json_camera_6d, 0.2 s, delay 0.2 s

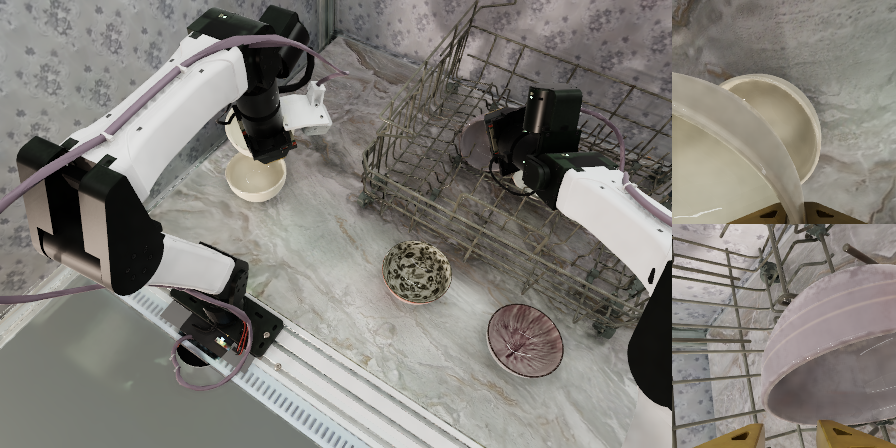R 280 -168 758, -4 -44 90, 35 83 43, 21. L -107 -120 697, -3 30 95, 38 89 -27, 5. Camera 706, 1 -53 -85
{"right": {"position": [0.280, -0.168, 0.758], "rotation": [0.935, -0.334, -0.121, 0.353, 0.833, 0.426], "gripper": 0.021}, "left": {"position": [-0.107, -0.120, 0.697], "rotation": [0.926, -0.351, 0.141, 0.377, 0.886, -0.269], "gripper": 0.005}}

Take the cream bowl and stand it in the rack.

{"right": {"position": [0.263, -0.184, 0.593], "rotation": [0.971, -0.237, -0.020, 0.219, 0.859, 0.464], "gripper": 0.029}, "left": {"position": [-0.054, -0.147, 0.600], "rotation": [0.996, -0.069, -0.052, 0.074, 0.991, 0.108], "gripper": 0.000}}
